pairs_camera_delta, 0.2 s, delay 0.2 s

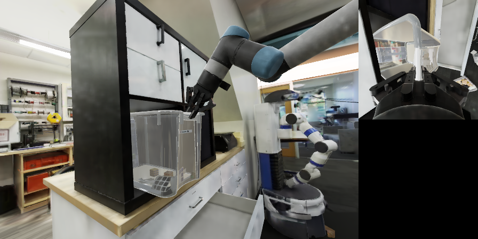R 44 -26 553, -46 82 34, 66 58 -48, 15. Camera 281, -6 -100 4

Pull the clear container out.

position x=+30 y=-3 z=-19 rotation rx=+0.9 ry=+0.0 rz=+0.6 grip=-15
